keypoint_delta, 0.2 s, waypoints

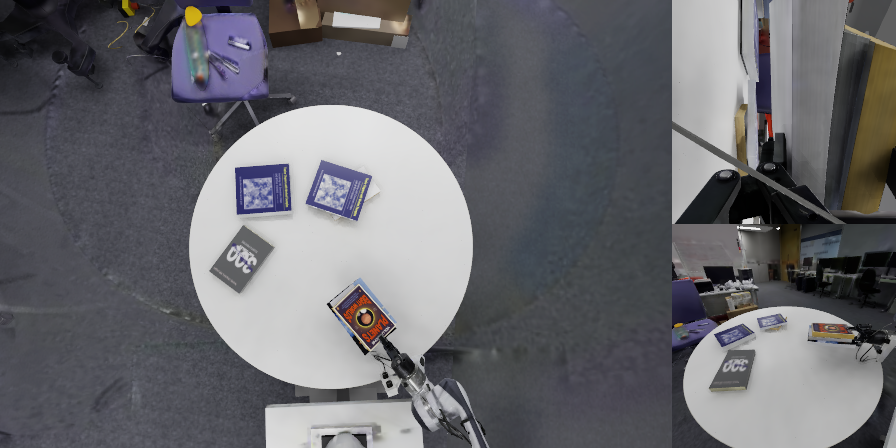R 156 1037 -294, -61 -2 79, 3 -100 -1, 57. Camera 1168, 0 99 10, 100 0 0

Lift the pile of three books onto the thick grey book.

R460495509496465496491543496
